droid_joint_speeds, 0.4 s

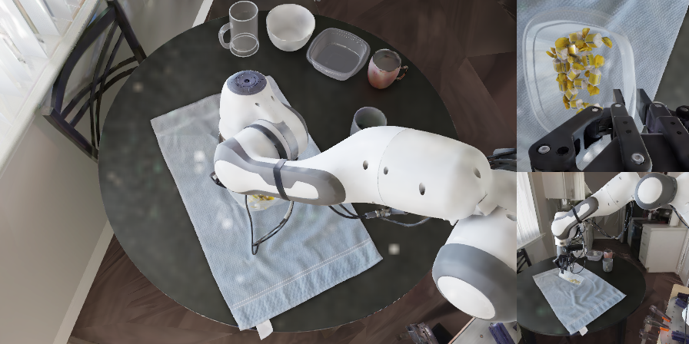R joints 7 43 3 -82 8 126 8, 715 143 169, -1 12 -99, 5 99 12, 16. Camera 329 394 1116, 35 -29 -89, -64 -77 0

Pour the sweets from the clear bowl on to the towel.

[-0.35, -0.09, 0.19, -0.22, 0.52, 0.26, -0.09, 1.00]
